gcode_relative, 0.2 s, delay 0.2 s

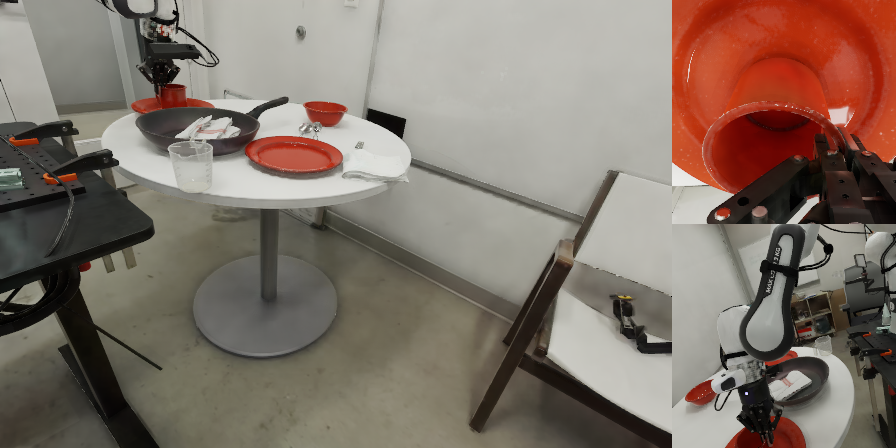R 546 391 72, 1 25 -97, -100 4 0, 6. Camera 15 -763 336, 69 50 -52, 64 -76 11

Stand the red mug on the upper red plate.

G91 G1 X1.3 Y1.2 Z-1.1 A0.0 B0.0 C0.0 S34.2
